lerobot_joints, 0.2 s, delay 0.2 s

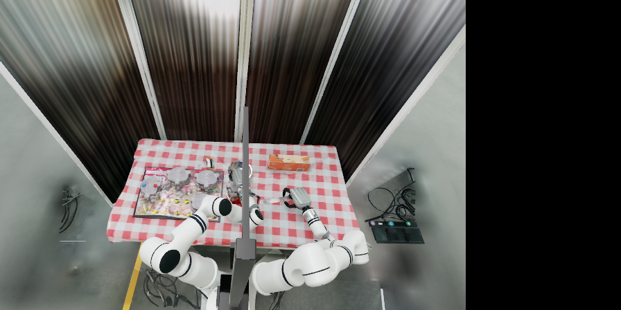R joints 24 -95 12 -59 -98 62 14, 415 -227 74, 7 74 -67, 89 26 38, 24, tips -22 100 109, -39 121 136, -35 88 77, -47 85 61, -66 89 51. L joints -115 -122 -11 -49 -43 80 66, 467 7 105, 15 2 -99, 99 7 15, 97, tips 9 74 136, 22 157 141, 29 86 94, 42 85 73, 60 88 60. Camera -195 20 1352, 56 2 -83, 7 -100 2
{"right_j1.pos": 23.8, "right_j2.pos": -94.8, "right_j3.pos": 12.1, "right_j4.pos": -59.4, "right_j5.pos": -98.5, "right_j6.pos": 61.6, "right_j7.pos": 13.7, "right_grip.pos": 23, "right_thumb_x.pos": -21.6, "right_thumb_y.pos": 99.7, "right_thumb_z.pos": 109.3, "right_index_x.pos": -39.0, "right_index_y.pos": 120.9, "right_index_z.pos": 136.0, "right_middle_x.pos": -34.8, "right_middle_y.pos": 87.9, "right_middle_z.pos": 76.9, "right_ring_x.pos": -47.3, "right_ring_y.pos": 84.8, "right_ring_z.pos": 61.4, "right_little_x.pos": -66.1, "right_little_y.pos": 89.4, "right_little_z.pos": 50.6, "left_j1.pos": -114.9, "left_j2.pos": -121.5, "left_j3.pos": -11.2, "left_j4.pos": -48.6, "left_j5.pos": -42.6, "left_j6.pos": 79.9, "left_j7.pos": 66.2, "left_grip.pos": 94, "left_thumb_x.pos": 8.9, "left_thumb_y.pos": 73.5, "left_thumb_z.pos": 136.0, "left_index_x.pos": 21.6, "left_index_y.pos": 157.0, "left_index_z.pos": 141.0, "left_middle_x.pos": 28.8, "left_middle_y.pos": 85.8, "left_middle_z.pos": 94.3, "left_ring_x.pos": 41.7, "left_ring_y.pos": 85.3, "left_ring_z.pos": 72.7, "left_little_x.pos": 59.6, "left_little_y.pos": 88.2, "left_little_z.pos": 60.4}

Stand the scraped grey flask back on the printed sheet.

{"right_j1.pos": 23.8, "right_j2.pos": -94.8, "right_j3.pos": 12.1, "right_j4.pos": -59.4, "right_j5.pos": -98.5, "right_j6.pos": 61.6, "right_j7.pos": 13.7, "right_grip.pos": 0, "right_thumb_x.pos": -21.7, "right_thumb_y.pos": 99.5, "right_thumb_z.pos": 109.8, "right_index_x.pos": -39.0, "right_index_y.pos": 120.8, "right_index_z.pos": 135.9, "right_middle_x.pos": -34.8, "right_middle_y.pos": 87.9, "right_middle_z.pos": 76.9, "right_ring_x.pos": -47.3, "right_ring_y.pos": 84.8, "right_ring_z.pos": 61.4, "right_little_x.pos": -66.1, "right_little_y.pos": 89.4, "right_little_z.pos": 50.6, "left_j1.pos": -112.4, "left_j2.pos": -117.0, "left_j3.pos": -14.9, "left_j4.pos": -47.0, "left_j5.pos": -47.4, "left_j6.pos": 71.9, "left_j7.pos": 75.5, "left_grip.pos": 100, "left_thumb_x.pos": 8.8, "left_thumb_y.pos": 74.1, "left_thumb_z.pos": 135.7, "left_index_x.pos": 21.7, "left_index_y.pos": 156.5, "left_index_z.pos": 141.2, "left_middle_x.pos": 28.8, "left_middle_y.pos": 85.8, "left_middle_z.pos": 94.3, "left_ring_x.pos": 41.7, "left_ring_y.pos": 85.3, "left_ring_z.pos": 72.7, "left_little_x.pos": 59.6, "left_little_y.pos": 88.2, "left_little_z.pos": 60.4}
